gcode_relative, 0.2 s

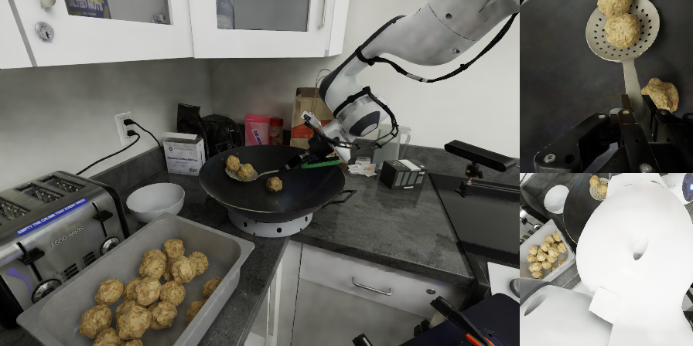R 674 -37 125, 39 67 -63, 63 -70 -34, 17. Camera 47 362 492, 80 -39 -46, -44 -90 1

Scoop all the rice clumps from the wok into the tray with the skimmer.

G91 G1 X-0.4 Y-0.2 Z0.0 A0.0 B0.0 C0.0 S0.0
